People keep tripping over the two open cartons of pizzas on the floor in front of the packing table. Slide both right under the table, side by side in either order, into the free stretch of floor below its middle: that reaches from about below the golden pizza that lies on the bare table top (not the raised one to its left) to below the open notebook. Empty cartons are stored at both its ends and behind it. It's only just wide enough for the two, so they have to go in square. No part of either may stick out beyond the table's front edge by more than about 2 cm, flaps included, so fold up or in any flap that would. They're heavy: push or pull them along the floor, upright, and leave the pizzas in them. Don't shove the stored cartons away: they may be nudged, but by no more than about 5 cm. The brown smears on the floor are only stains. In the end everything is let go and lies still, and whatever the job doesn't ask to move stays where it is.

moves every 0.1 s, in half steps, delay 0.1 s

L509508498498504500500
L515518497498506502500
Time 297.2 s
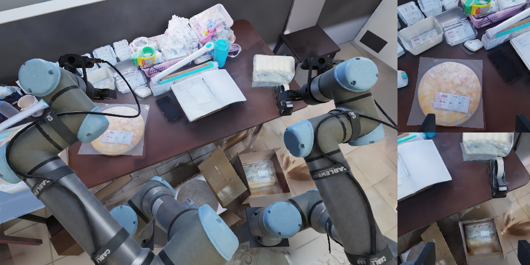C562 R586667372498589546600500504088 L417661367497586551600502503087

L524526494496508501500
L523526496497508504500
L524524494496510501500
L523524496498510502500
L524524494496510501500
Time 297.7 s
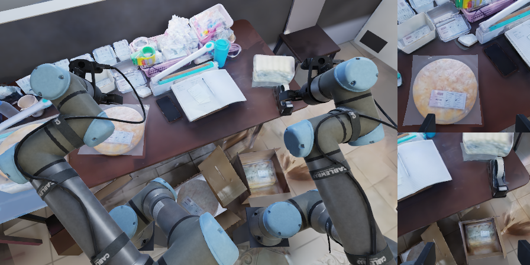C562 R586667372498589546600500504088 L422666366499588548600503497087

L523524496498508502500
L522524494495508503500
L522524494497508504500
L522526494495510503500
L522526494498510502500
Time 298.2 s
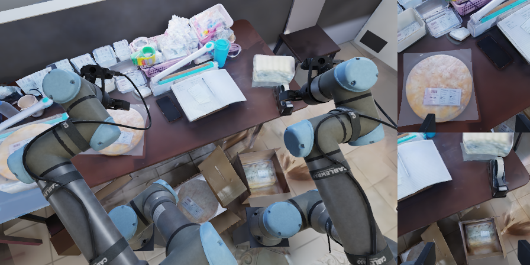C562 R586667372498589546600500504088 L426671364501589546599504490087

L521526496496510501500
L522526494498508502500
L521524496496508501500
L522524494498508502500
L522524494496510501500
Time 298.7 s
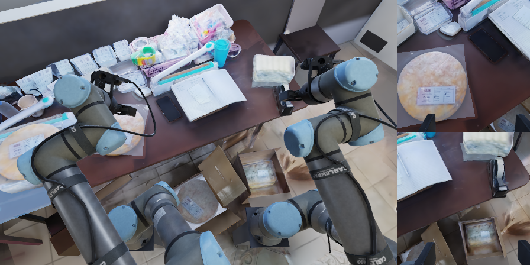C562 R586667372498589546600500504088 L431677363503590543599505484087

L522526494498510502500
L522526494496510501500
L522526494497510504500
L522524494497510504500
L522526494498510502500
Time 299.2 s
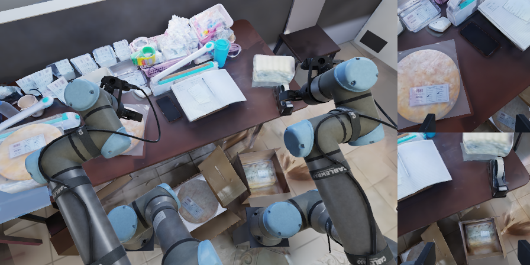C562 R586667372498589546600500504088 L436683362504591541597506476087

L522526494496508501500
L520524494496508501500
L520524494498508502500
L520526494498510502500
L522526492498510502500
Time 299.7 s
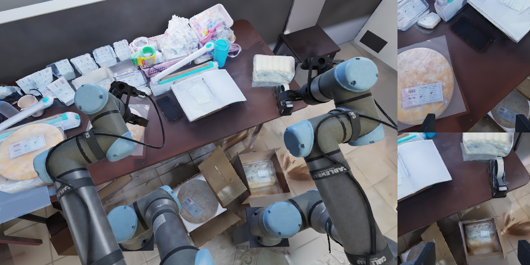C562 R586667372498589546600500504088 L440688360506592538595506470087

L522526492495510503500
L520526492496510501500
L522526494496510501500
L520526494498510502500
L522524494498508502500
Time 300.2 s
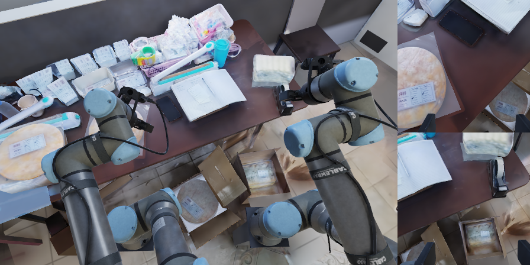C562 R586667372498589546600500504088 L445694359507594535592507463087

L520526494498508502500
L520524494496510501500
L520526492496510501500
L520526492496510501500
L522528492498510502500
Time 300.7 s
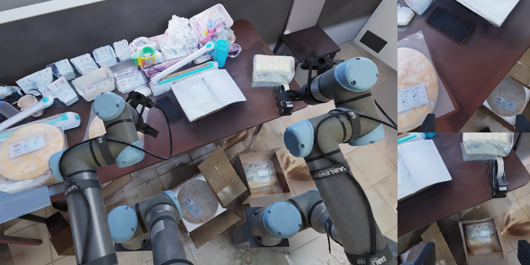C562 R586667372498589546600500504088 L449700357509594532590506456087

L520526494498510502500
L520526492498510502500
L520524494498508502500
L520526492498510502500
L520526492496510501500
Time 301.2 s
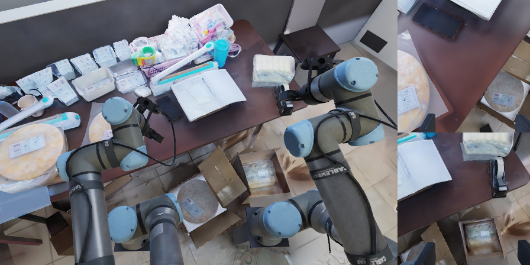C562 R586668372498589546600500504088 L454705355510595529586507450087

L520528492496510501500
L522526492496510501500
L520526492498510502500
L520526492498510502500
L520526492498508502500
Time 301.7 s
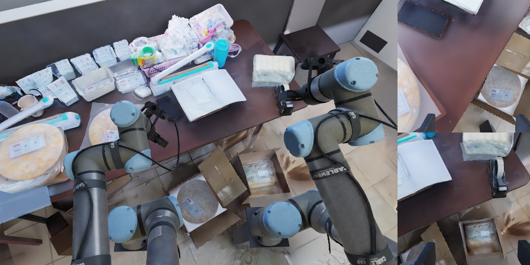C562 R586668372498589546600500504088 L458711354511596526582506443087

L520526492496508501500
L520526492496508501500
L520526492496510501500
L520526492498510500500
L518526491498510500500
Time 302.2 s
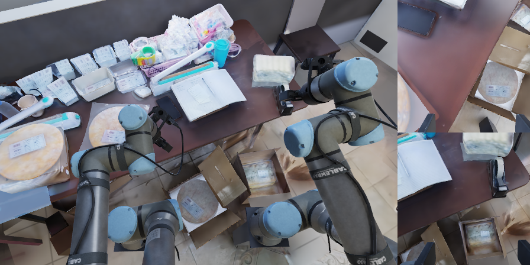C562 R586668372498589546600500504088 L462717352511597522578505438087

L520526492498510500500
L520526492496510501500
L520526492496510501500
L518526491496510501500
L520526490498510502500
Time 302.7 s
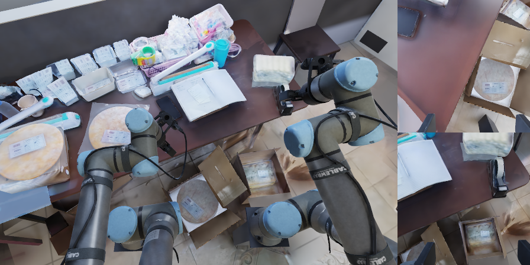C562 R586668372498589546600500504088 L467723350513597519573504432087

L520526490498510502500
L520528490498510502500
L518526491496510499500
L518528489496510499500
L518526489496510499500
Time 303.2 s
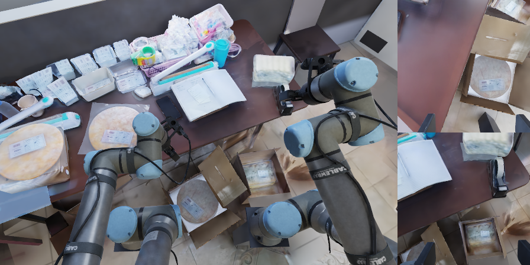C562 R586668372498589546600500504088 L471728348513598516568503426087

L520528490498510502500
L518524491498508502500
L518526489498508502500
L518526489496508501500
L518528489496510501500
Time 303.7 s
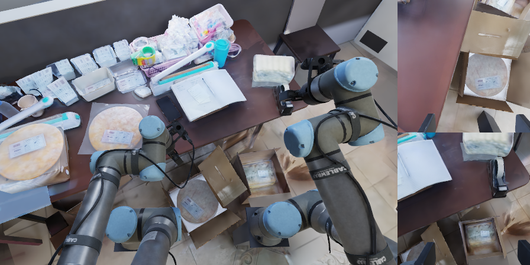C562 R586668372498589546600500504088 L475734345514598513563501422087

L518528489496510501500
L516526489498510500500
L518526489496510499500
L518526489496510499500
L518528489496510501500
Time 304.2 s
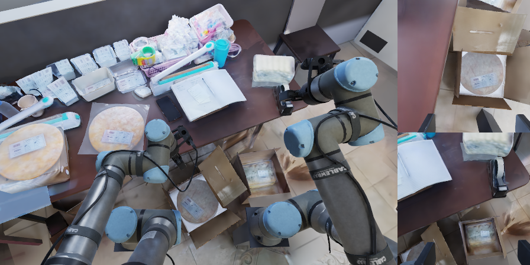C562 R586668372498589546600500504088 L479740343514599509557499418087

L517528487498510502500
L514526489498510502500
L517526487496510499500
L516528489496510499500
L517528487496510499500
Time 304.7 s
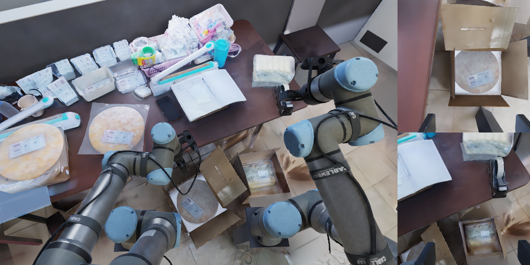C562 R586668372498589546600500504088 L482746341514599505550497414087

L517528487498510500500
L517526487498510500500
L516526489498510500500
L516526489496510501500
L515528487496510501500
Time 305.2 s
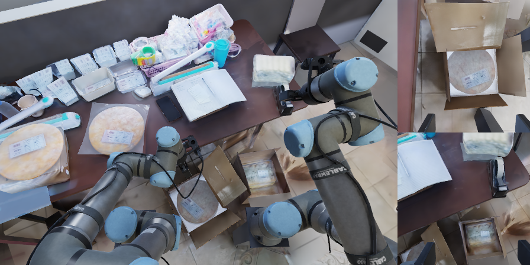C562 R586668372498589546600500504088 L486752338515599502544495410087

L515528487496512501500
L515528487496510499500
L515528487496510499500
L515528487496510499500
L515528487498512500500
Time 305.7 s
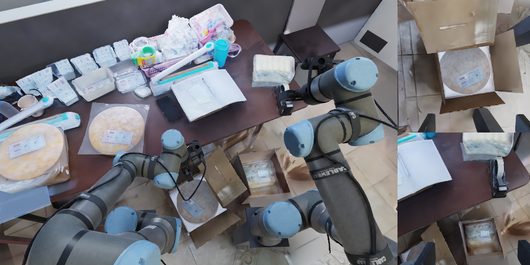C562 R586668372498589546600500504088 L489758335515599498537493407087

L517526487498510500500
L515528485496510499500
L515526487496510499500
L513528484496510499500
L515526485498510500500
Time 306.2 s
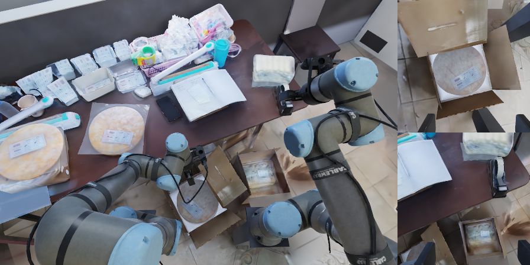C562 R586668372498589546600500504088 L492764332515599494529490405087

L513528484496510499500
L515528485496512499500
L513528484496510499500
L515526485498510500500
L513526484498510500500
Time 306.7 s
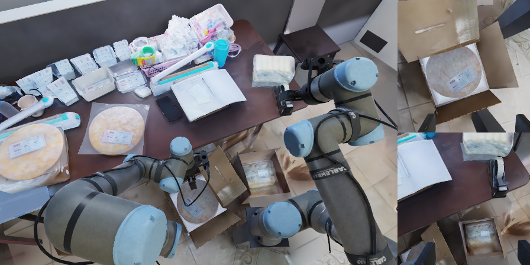C562 R586668372498589546600500504088 L495770329514599491522488403087

L513526484496512499500
L514526482496512499500
L514526482496510499500
L514526482498510500500
L514528482498510500500
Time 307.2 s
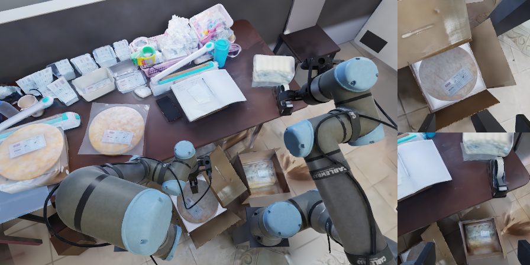C562 R586668372498589546600500504088 L498776326514598487514486402087

L514526482498512500500
L513526484496510499500
L511524484496510499500
L513526484496510499500
L513524484498512500500
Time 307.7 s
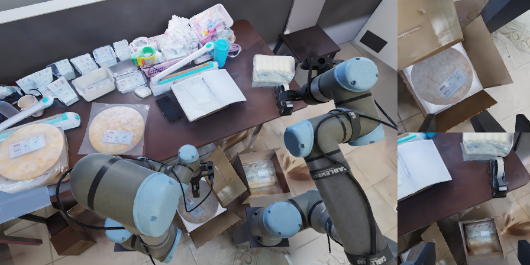C562 R586668372498589546600500504088 L501782322513598484506483402087

L514526482498512500500
L513526484498512498500
L514526482496510499500
L512526480496510499500
L514524482498510500500
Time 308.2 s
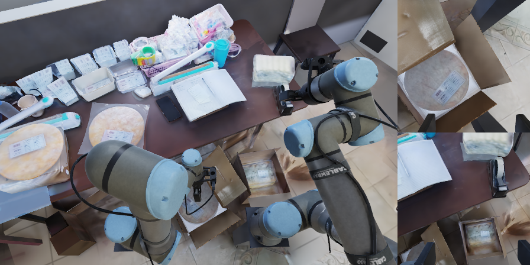C562 R586668372498589546600500504088 L503788318512597481498481402087

L511526484498510498500
L512526482498510500500
L512526480496512499500
L512526480498512500500
L511526484498512498500
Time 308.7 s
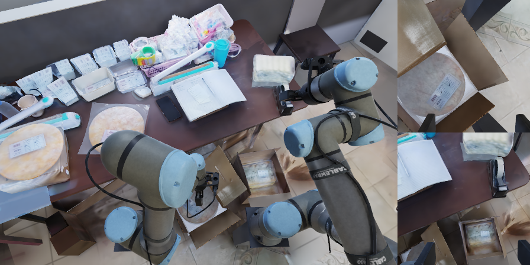C562 R586668372498589546600500504088 L506794314511597478490479403087

L512526482498510498500
L512526482496510499500
L512524482498510500500
L513524484498510500500
L512526482498510498500
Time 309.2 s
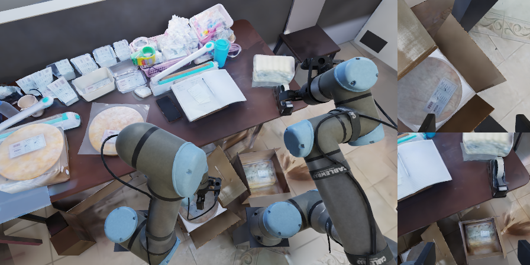C562 R586668372498589546600500504088 L508799310510597476482478404087

L512526482498510498500
L512526482498512498500
L512526482498512498500
L512528482498512498500
L512526482498510498500
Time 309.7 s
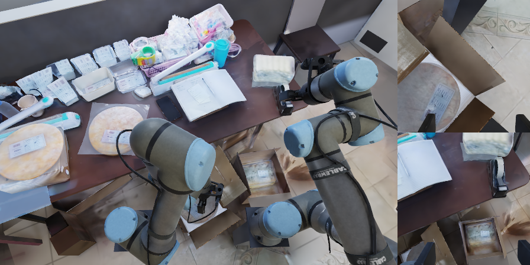C562 R586668372498589546600500504088 L510805306509596474474477406087

L511524484498510500500
L511524484498510500500
L511526484498510498500
L512528482498510498500
L512528482498510498500
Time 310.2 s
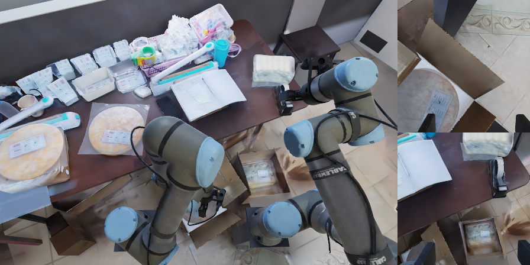C562 R586668372498589546600500504088 L513811302508596472466476409087

L512526482500512498500
L510526482501512496500
L511526484499510496500
L509526483498510498500
L511526484498510498500
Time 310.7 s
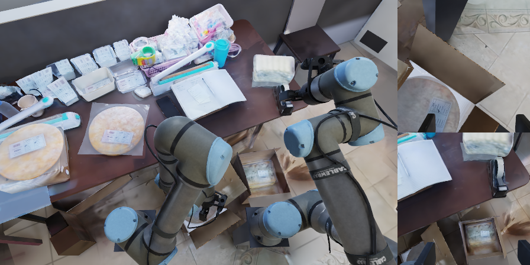C562 R586668372498589546600500504088 L515817298507595470459476412087

L510526482500510498500
L510528482498510498500
L510528482498510498500
L510528482499510496500
L510526482501510496500
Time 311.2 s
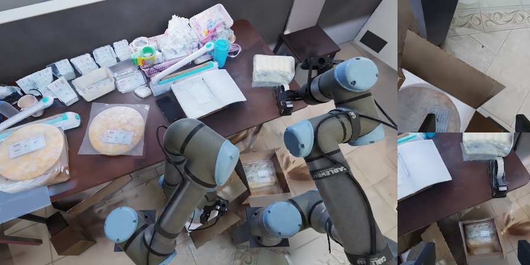C562 R586668372498589546600500504088 L517823294507595469452476416087

L508526481501510496500
L510526482498510498500
L508526481498510498500
L510526482498510498500
L508528481501510496500
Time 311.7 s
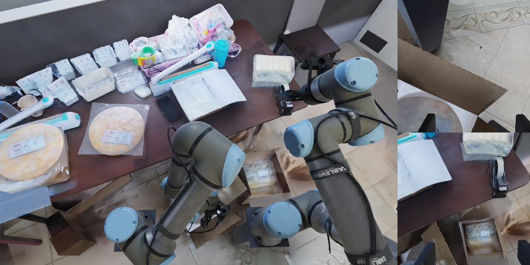C562 R586668372498589546600500504088 L518828290506595468445477420087

L508528481499510496500
L508528481499510496500
L508526481499510496500
L510528482501510496500
L508526481501510496500
